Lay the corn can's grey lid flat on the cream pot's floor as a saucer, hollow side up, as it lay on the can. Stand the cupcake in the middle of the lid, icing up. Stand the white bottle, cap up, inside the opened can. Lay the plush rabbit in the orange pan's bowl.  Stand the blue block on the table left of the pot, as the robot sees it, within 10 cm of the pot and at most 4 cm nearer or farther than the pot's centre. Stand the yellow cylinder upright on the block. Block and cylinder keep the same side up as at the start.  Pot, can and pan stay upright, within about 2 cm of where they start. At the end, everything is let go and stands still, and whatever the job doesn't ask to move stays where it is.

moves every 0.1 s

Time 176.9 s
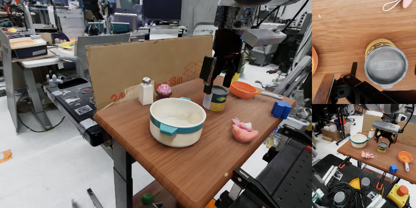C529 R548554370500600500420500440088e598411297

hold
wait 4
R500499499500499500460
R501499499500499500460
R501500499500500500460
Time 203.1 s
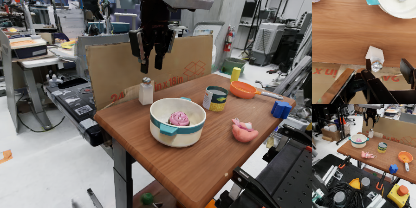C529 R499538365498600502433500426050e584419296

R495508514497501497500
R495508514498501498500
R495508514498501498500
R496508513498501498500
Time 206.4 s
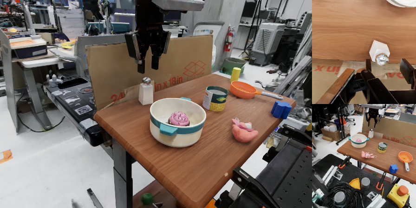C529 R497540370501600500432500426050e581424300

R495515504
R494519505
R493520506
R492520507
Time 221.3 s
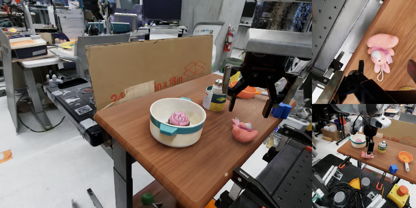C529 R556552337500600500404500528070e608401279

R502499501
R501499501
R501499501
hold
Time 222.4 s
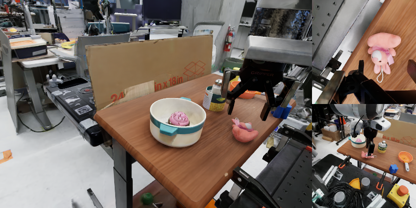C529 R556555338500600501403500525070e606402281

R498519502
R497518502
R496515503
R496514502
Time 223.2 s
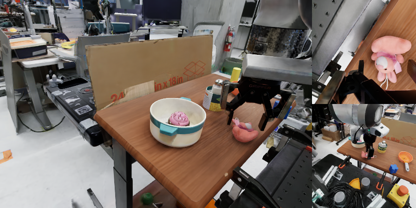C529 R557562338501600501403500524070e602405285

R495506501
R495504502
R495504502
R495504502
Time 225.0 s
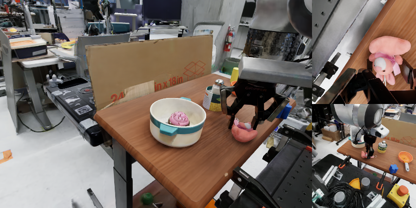C529 R556563338500600500403500523043e600406287

R501499499500500500460
R501499499500500500462
R501499499500500500463
R501499499500500500464
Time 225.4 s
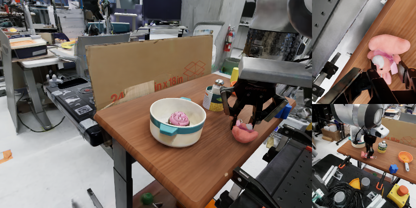C529 R556563338500600500403500523036e601406287

R501499499500500500464
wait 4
R502490498
R503481497
R502468498
R503457498
R503450499
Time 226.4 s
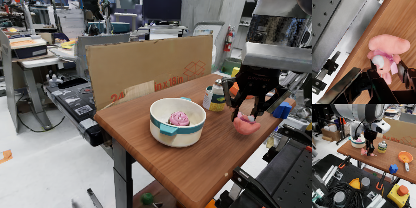C529 R555556338498600500403499523036e605403282

R504448500501499499490
R508451507502496498490
R513456514503494498490
R518470525503492498490
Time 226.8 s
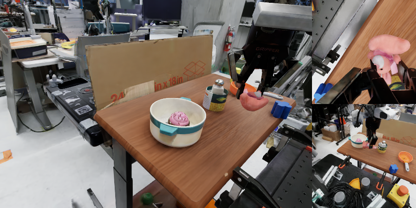C529 R556542341497600502402497520036e614399275

R521482534504490498490
R523493542504489497490
R522499546504488497490
R520502550505487497490
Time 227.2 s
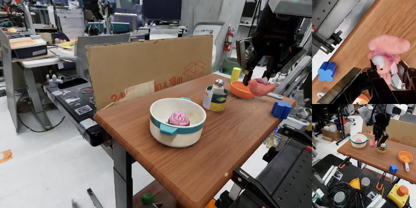C529 R562538350497600505401496510036e618398274

R517505552505486497490
R516508554506486498490
R515510556506486498490
R515511556506486498490
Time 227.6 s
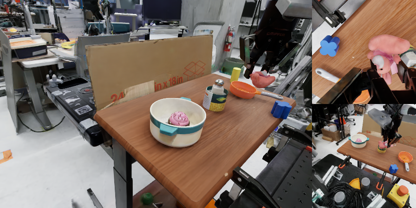C529 R568538363496599509400496496036e616399278

R515511556506486498490
R514510556506486498490
R513510556506486499490
R512510556505487499490
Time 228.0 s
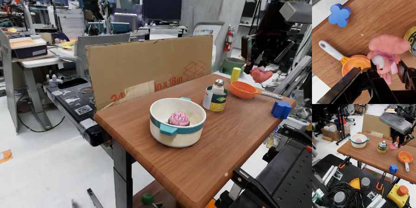C529 R573538376495599514402497482036e614401284

R513510556505487499490
R512513556505487499490
R512515555505488499490
R509526549505489499490
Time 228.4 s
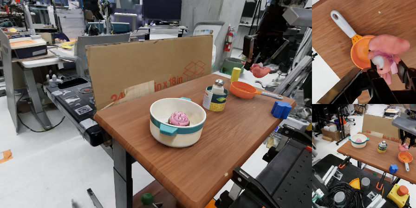C529 R579539389493598518404498470036e612404291

R505533542504490500490
R501532532503492500490
R498533524502494500490
R496531519502496499490
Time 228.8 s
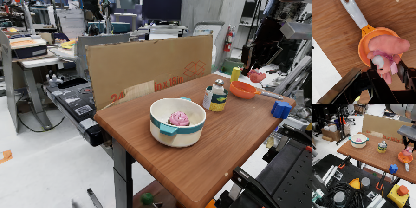C529 R582547395491598519407499464036e610408299

R494528515502497500490
R494526513
R495523512
R496520512
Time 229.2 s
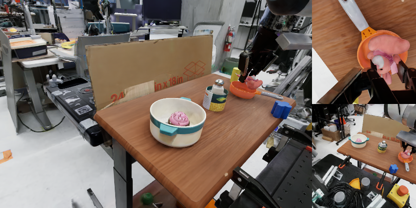C529 R581553395491598519407499462036e609411303

R496517513
R496516512
R496516512
R496517511
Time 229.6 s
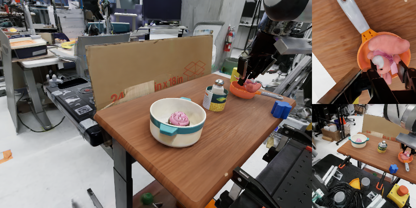C529 R581555395491598519407499462036e608412305

R496515511
R496513511
R496510511
R496509511
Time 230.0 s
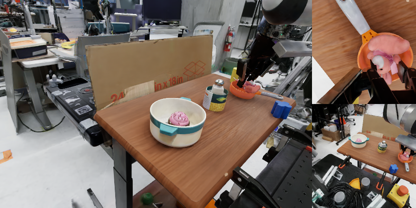C529 R581557396491598519407499462036e608414306

R496508511
R497508510502500500517
R497508509501500500517
R498506506501500500517
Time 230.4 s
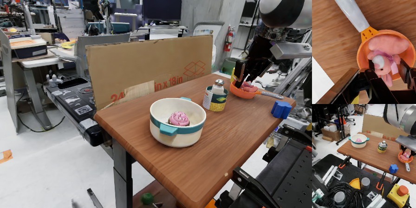C529 R580559398491597520408500462046e607415307

R499503504500500500510
hold
hold
R500498499
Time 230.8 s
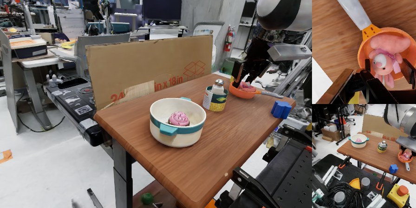C529 R580559399491597521408500462052e607416309

R500498498
R500498497
R500498497
R500498497
R500498497
R500498497
R500498497
R500498498
R501498498
R501498498
R501499497
R501499497
R501500497
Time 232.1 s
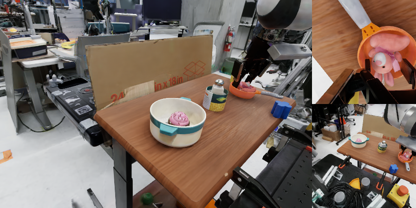C529 R580559399491597521408500462052e607416308

R501500497
R501500498
hold
hold
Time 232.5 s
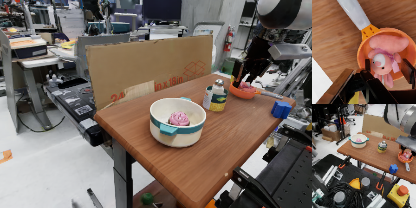C529 R580559398491597520408499462052e607415308

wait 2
R501490498
R501481497
R504470491499493498500
R507462485498486497500
R511467477498480495508
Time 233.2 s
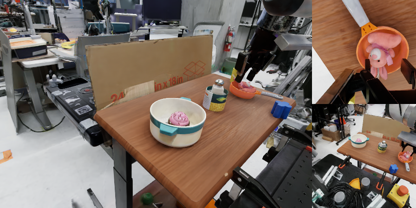C529 R580552396490598518411499455053e609411303

R515475470498476494508
R519487466497474494507
R520496464497473494500
R519500465497473494500
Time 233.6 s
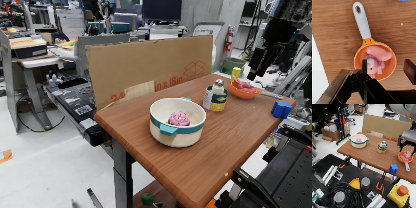C529 R584547386491599512424501435061e614406296

R518501466497473494500
R517500467497473494500
R516499467497472494500
R517498467497472494500
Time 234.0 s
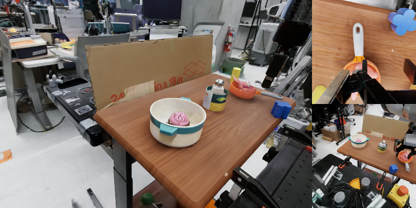C529 R588548375493600505445500417061e616404291

R516498469498474494500
R513498477499481495500
R512499481499484496500
R511499484500486497500
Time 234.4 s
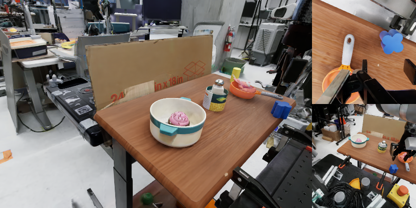C529 R592548367496600501462499407061e618402287

R510500486500488497500
R510500489500490497500
R508500491500491497500
R506499495501493498500
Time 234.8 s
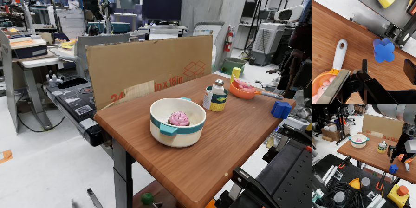C529 R593549362498600499471498404061e619401285

R506500497501494498500
R506502498501495498500
R506504498501495498500
R505504500501496498500
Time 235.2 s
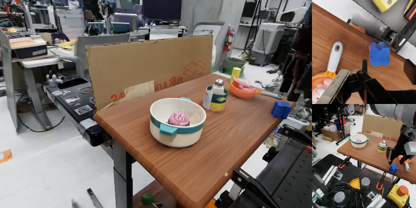C529 R594550360499600498475498403061e619401285

R504502502502497499500
R503501505502498499500
R503500506503498499500
R502499507503498499500
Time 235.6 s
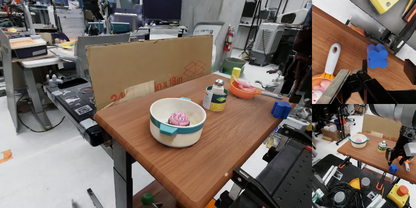C529 R595551359499600497476497403061e619401285

R502499507503498499500
R501499507
R500500506
R499500504
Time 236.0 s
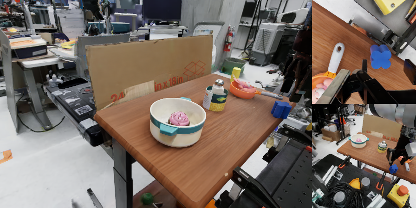C529 R595550361500600499478499402061e619401285

R499501502
hold
hold
hold
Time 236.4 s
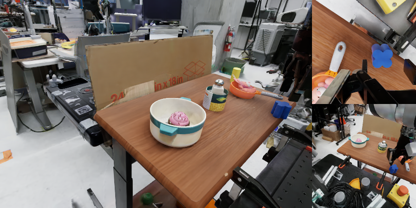C529 R595550361500600500478500402061e619401285

hold
hold
hold
R499508502
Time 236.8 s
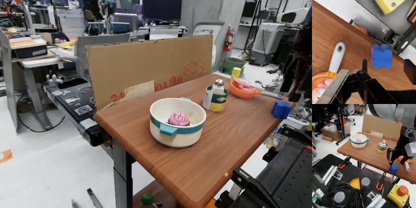C529 R595550361500600500477500403061e619401285

R499514504
R499515504
R499518503
R499517503
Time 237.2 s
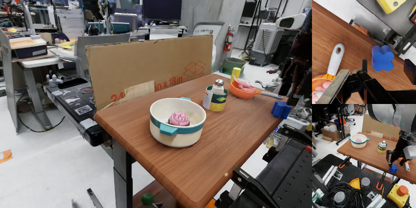C529 R595554361500600500477500403061e618402288

R499516504
R499514504
R499512504
R499511504
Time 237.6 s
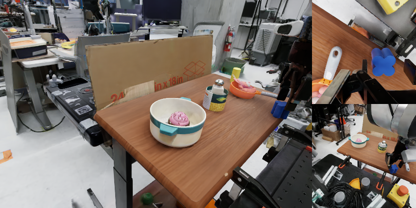C529 R595557360500600500477500403061e617403291

R499511503
R500510503
R500508503
R500505503
